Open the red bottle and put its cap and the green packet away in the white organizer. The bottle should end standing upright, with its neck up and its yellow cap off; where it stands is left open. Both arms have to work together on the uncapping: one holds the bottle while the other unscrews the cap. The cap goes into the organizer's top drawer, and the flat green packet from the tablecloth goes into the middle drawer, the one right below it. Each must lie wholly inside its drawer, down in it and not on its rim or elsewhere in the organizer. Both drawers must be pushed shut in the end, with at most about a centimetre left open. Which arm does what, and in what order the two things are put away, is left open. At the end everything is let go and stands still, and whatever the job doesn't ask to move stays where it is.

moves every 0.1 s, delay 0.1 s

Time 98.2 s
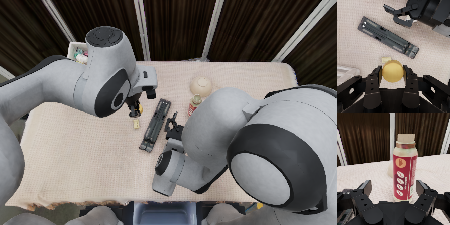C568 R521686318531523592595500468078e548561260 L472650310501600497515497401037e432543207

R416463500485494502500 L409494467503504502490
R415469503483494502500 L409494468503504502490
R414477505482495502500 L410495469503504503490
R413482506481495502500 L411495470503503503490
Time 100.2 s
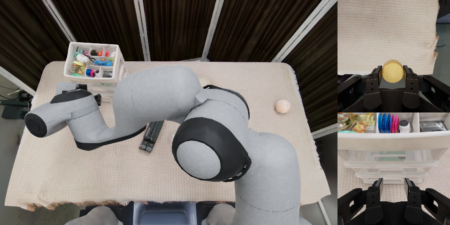C568 R423674337505576564600501491038e527581271 L359643278504600502503501400037e420550179

R495498498 L492500500498501504490
R497499498 L493499500499501504490
L494499501499501504490
L496499501e503498503
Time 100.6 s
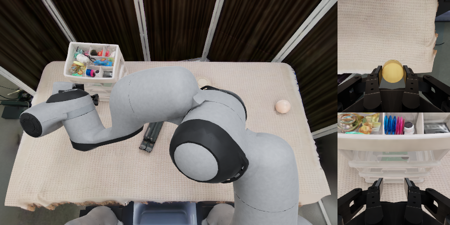C568 R421673336506577564600500491038e526581271 L358643278502600500503500400037e420550180

L498500502
L499500502
hold
hold
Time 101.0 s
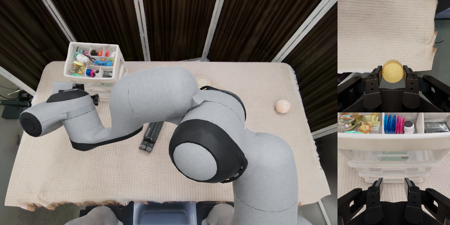C568 R421674336506577564600500491038e525581271 L358643278501600499501499400037e420549181

L498501500
hold
hold
hold
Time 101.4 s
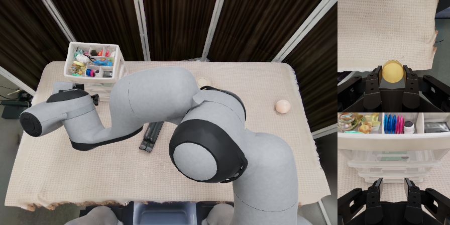C568 R421674336506577564600500491038e525581271 L357643278500600499502499400037e421549181

L502501500
L502501500
L502501500
R501500509 L502501500
R502500518 L502501500
R502500523 L502501500
R502502524 L502501500
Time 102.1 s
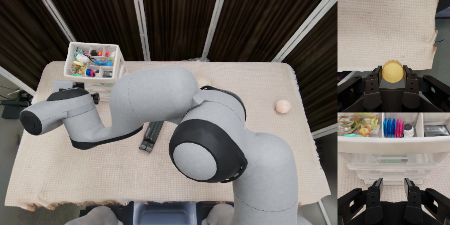C568 R422673338507577564600499491038e525581271 L357643278499600499502499400037e421549181

R500504519
R498505513
R496504507
R496504504
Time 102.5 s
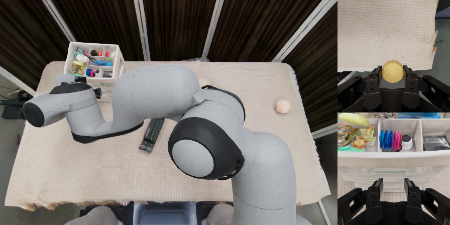C568 R423673344508576564599498490038e525583272 L357643278500600499502499400037e421549181

R496503503
R496503502
R496503502
R497502503
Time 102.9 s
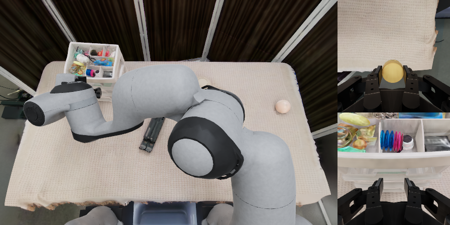C568 R422673344507577564600499490038e525583272 L357643278500600499502499400037e421549181

R498502504
R499501504
R500500504
R500500504
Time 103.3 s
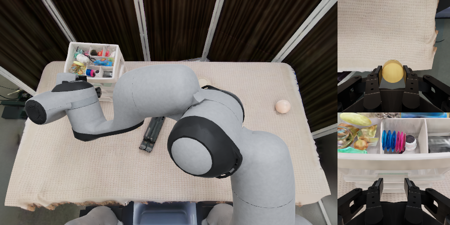C568 R422674345506577563600500491038e525584273 L357643278500600500502500400037e421549181

R500500505
R500500505
R500500504
hold
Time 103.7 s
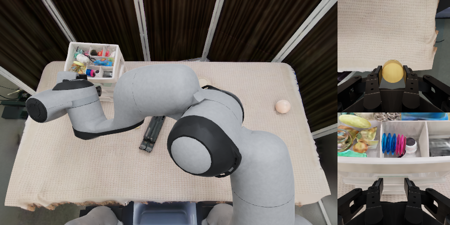C568 R422674347506577563600500491038e525584273 L357643278500600500502500400037e421549181

R500500500500499500518
R500500500500499500518
R500499500500500500514
R501499500500500500505
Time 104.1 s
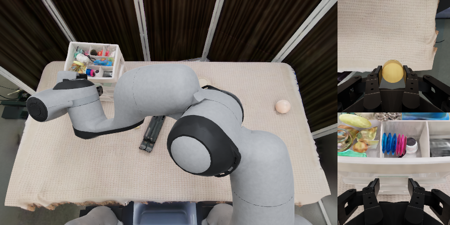C568 R422674347506577563600500492054e525585273 L357643278500600500502500400037e421549181

R501497500
R500495501
R500494501
R500495500
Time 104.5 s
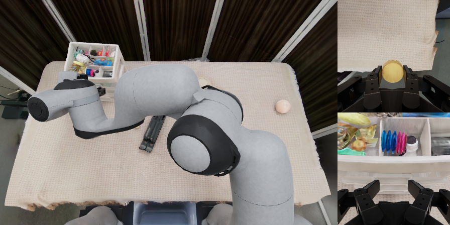C568 R422675347506578563600500492055e525585274 L357643278500600500502500400037e421549181

R500496499
R500497499
R501497499
R500497493
R500497488
R498497475
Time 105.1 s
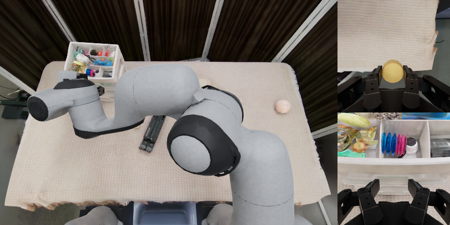C568 R422674347506577563600500492054e525585273 L357643278500600500502500400037e421549181

R498497464
R497497455
R497497450
R499497453
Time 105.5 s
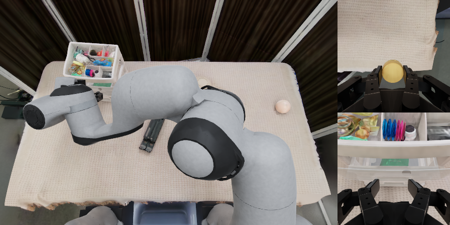C568 R420674339504578562600501492054e525582271 L357643278500600500502500400037e421549181

R501497458
R502497467
R503497474
R504496483502501498500
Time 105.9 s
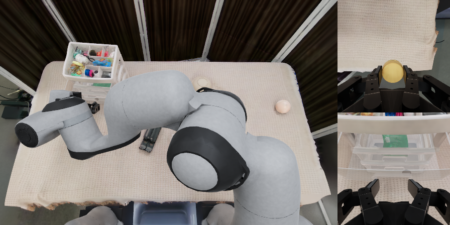C568 R419674326504578562600501492054e524578268 L357643278500600500502500400037e421549181

R505496490502501498500
R505496494502501498500
R505497496
R505497497502501498493
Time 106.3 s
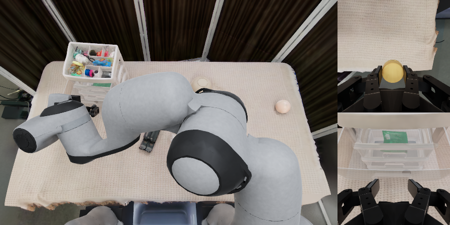C568 R419674325504578562600501492054e524577267 L357643278500600500502500400037e421549181

R505497497502501498493
R504497497502501498494
R504500497
R503504498
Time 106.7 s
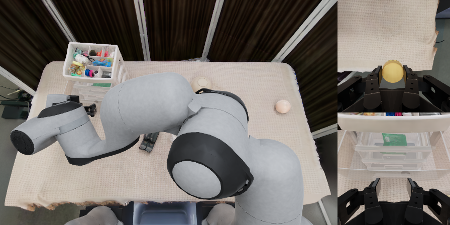C568 R419672324505577564600500492047e524576266 L357643278500600500502500400037e421549181

R500500500500500500500
R500500500
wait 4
R500502496
R499503491499501500500
R499500486
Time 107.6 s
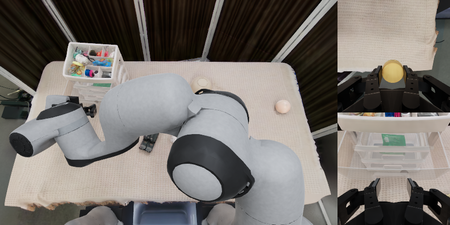C568 R420672323506576564600499492047e524575265 L357643278500600500502500400037e421549181

R498498482
R502485481 L508501506500507500490
R507474481 L516502513500514500490
R520461483498501500500 L530504525500527500490
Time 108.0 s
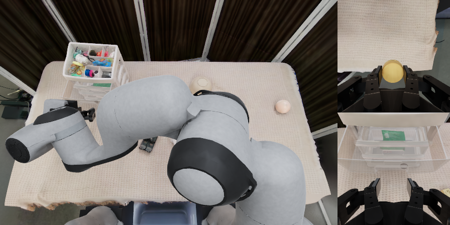C568 R419671319506577563600499492047e525573264 L358643279500600500501500400037e421549181

R532451484497500500500 L541505534500536500490
R548452488496499500500 L548507541501544499490
R559456490496498499500 L551507544501547499490
R567466492496497499500 L551508546501549499490
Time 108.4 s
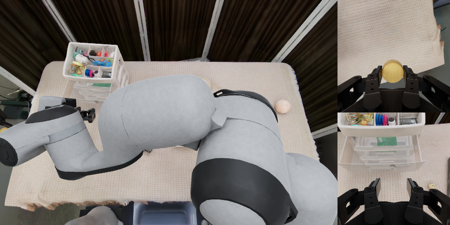C568 R429656313507580560599500489047e534561254 L372645289500600499462499407037e418549184

R571473492496497499500 L550509547501550500490
R573477492497497499538 L549511548501550500490
R569481492498497499538 L548511548501550500490
R555484496501498498535 L530509535500536500490
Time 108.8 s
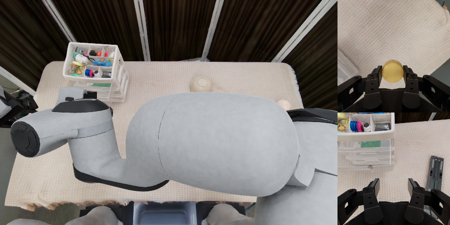C568 R446650311505585552599501489055e543550239 L387647301500600500427499432037e414548190

R557482499504498497526 L528508536500536500490
R560479499505498498517 L529507541500540500490
R563476499503497500507 L536508549501545499490
R565475499503496501500 L542509555500548500490
